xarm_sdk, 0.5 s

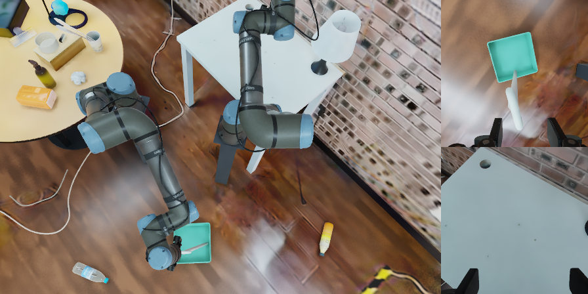R 376 -343 1201, 49 -1 -87, 0 -100 1, 88. L -629 -174 773, 19 -7 -98, 98 5 19, 49. Camera -715 -295 2200, 40 4 -92, 24 -97 6
right.set_servo_cartesian([376.4, -342.5, 1201.3, 179.6, -29.5, 0.0])
right.set_gripper_position(850)
left.set_servo_cartesian([-629.0, -173.8, 772.5, 168.9, 4.7, 92.1])
left.set_gripper_position(471)

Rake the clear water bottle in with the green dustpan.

left.set_servo_cartesian([-629.0, -182.3, 743.4, 168.9, 4.6, 92.1])
left.set_gripper_position(468)
